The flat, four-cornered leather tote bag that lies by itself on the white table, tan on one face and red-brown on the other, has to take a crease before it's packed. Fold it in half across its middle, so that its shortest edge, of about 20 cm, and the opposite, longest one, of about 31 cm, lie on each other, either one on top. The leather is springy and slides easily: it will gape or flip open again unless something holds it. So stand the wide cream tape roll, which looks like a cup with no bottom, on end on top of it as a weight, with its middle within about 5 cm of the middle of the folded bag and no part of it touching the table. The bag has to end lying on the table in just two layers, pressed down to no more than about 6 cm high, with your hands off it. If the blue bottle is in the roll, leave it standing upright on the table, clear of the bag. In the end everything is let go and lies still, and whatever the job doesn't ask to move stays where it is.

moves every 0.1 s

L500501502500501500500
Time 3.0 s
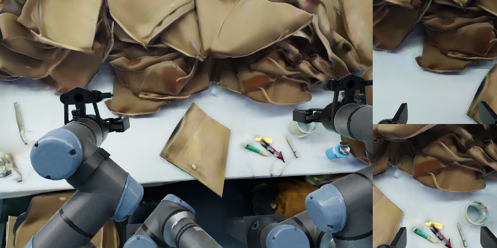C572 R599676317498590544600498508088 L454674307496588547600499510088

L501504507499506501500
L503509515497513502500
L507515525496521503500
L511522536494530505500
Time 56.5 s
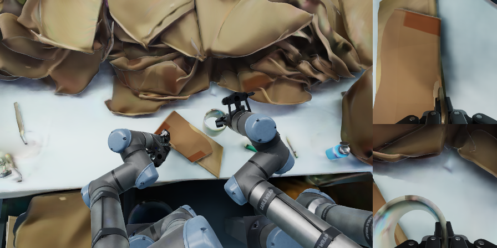C572 R547740333484590541594501535009 L494767311544588515445540427009

R397496456503456501491
R416496460503463501491
R441497470503474501491
R464498481502484501491
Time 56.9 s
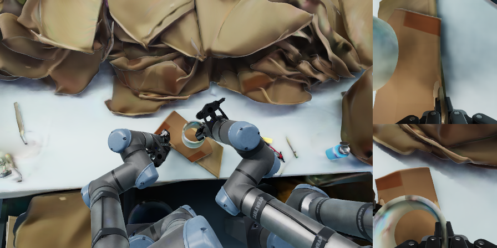C572 R526738324471589536578500562009 L494767311544588515445540427009

R481499489501491500491
R491501494500496500491
R496501497
R498501499
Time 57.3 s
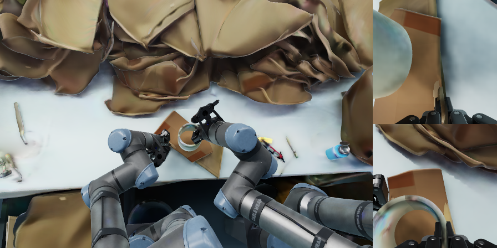C572 R522738322469588535575500566009 L494767311544588515445540427009

hold
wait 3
R501504500
R501509500
R501512500
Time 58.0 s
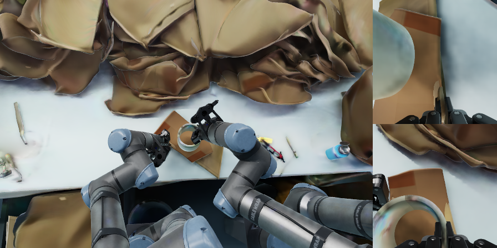C572 R522739322469588535575500567009 L494767311544588515445540427009

R501514500
R501514500
R501513500
R501513500
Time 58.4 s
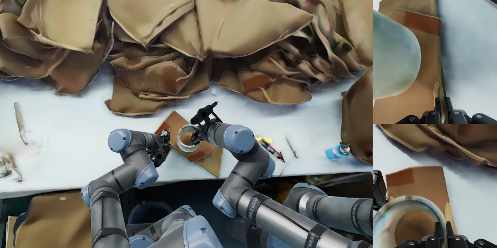C572 R522742322469588535575500567009 L494767311544588515445540427009

R501512500
R501511500
R501509500
R501508500
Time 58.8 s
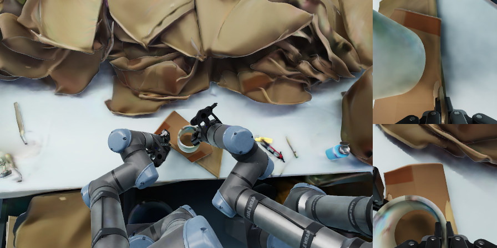C572 R522745322469588535575500567009 L494767311544588515445540427009

R501507500
R501507500
R501506500
R501506500
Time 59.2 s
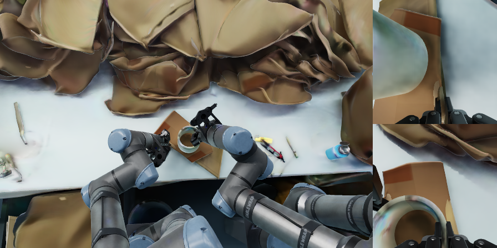C572 R522746322469588535575500567009 L494767311544588515445540427009

R501505500
R501505500
R501505500
R501505500
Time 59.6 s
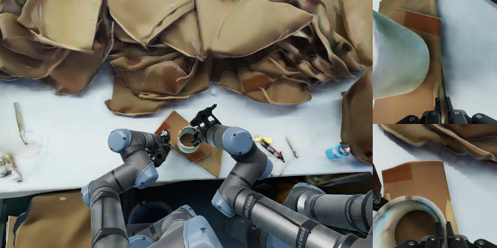C572 R522748322469588535575500567009 L494767311544588515445540427009

R501505500
R501505500
R501505500
R501505500
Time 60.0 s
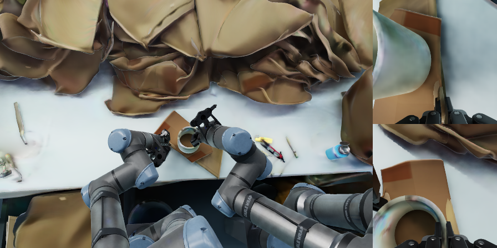C572 R522749322469588535575500567009 L494767311544588515445540427009

R501504500
R501504500
R501503500
R501502500
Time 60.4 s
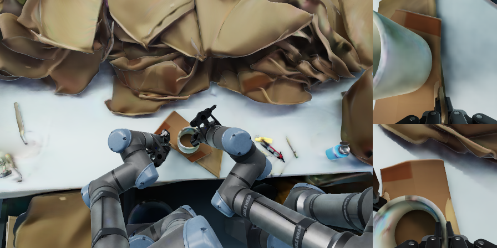C572 R522749322469588535575500567009 L494767311544588515445540427009

R502501500
hold
hold
hold
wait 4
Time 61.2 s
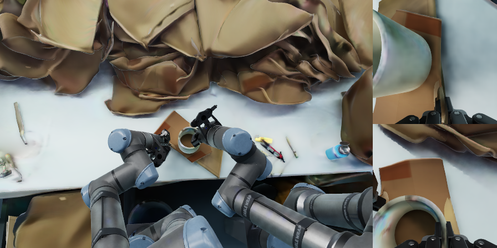C572 R523750322469588535575500566009 L494767311544588515445540427009

R499500500500500500523 L500499500500500499515
R499500500500500500523 L500499500500500499515
R499500500500500500523 L500499500500500500515
R499500500500500500523 L499499500500500500515
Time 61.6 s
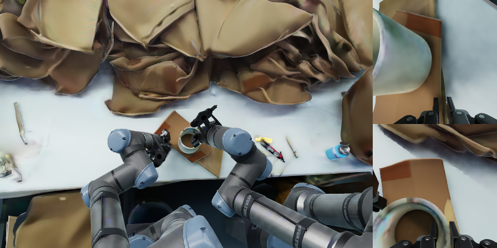C572 R522750322469588535575500566026 L494767311545588515445540427019

R500499499500500500513 L499499500500500500511
R500498499 L498498500
R502494498 L497493499
R503490497 L495488498
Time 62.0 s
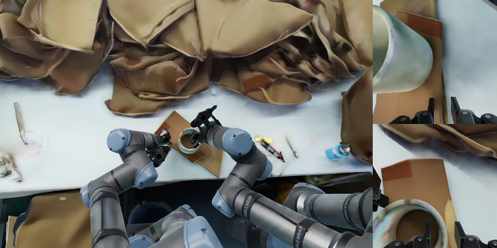C572 R523749322469588535575500566032 L494766311545588515445541427024

R504487496 L494483498
R505485495 L492480497
R505484494 L492478497
R506483494 L492477497
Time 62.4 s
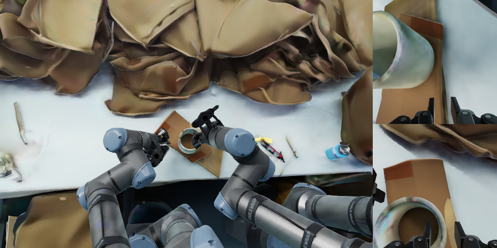C572 R524746320469589535575500566032 L492762310545588515445541427024

R506483494 L492477497
R505485495 L493481497
R506485494500500500540 L491482497500500500540
R508483494500500500540 L490482497500500500540
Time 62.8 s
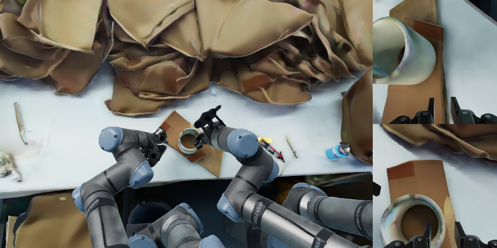C572 R525742319469589535575500566032 L490757309545588515445541427024

R509482493500500500540 L488482497500500500540
R511480493501500500540 L487481497500500500540
R511480493501500500540 L486480497500500501540
R512479493501500500527 L486480497500500501538
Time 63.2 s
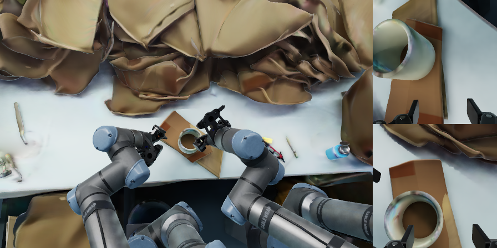C572 R527738317469588535575500566072 L487752309545588515445541427064

R512479492500500500515 L486480497500500501524
R512479492500500500516 L486480497500500500523
R509484494 L489485498500500500516
R506489496 L493490499500500500505
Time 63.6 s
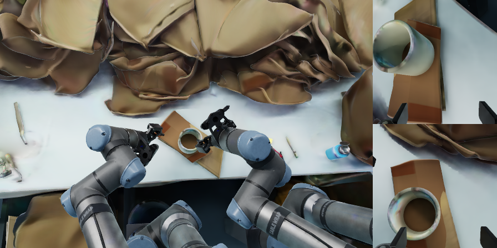C572 R530733315469588535575500566088 L484748308545588515445540427087

R504493498 L496494499
R502496499 L498497500
R501498500
hold
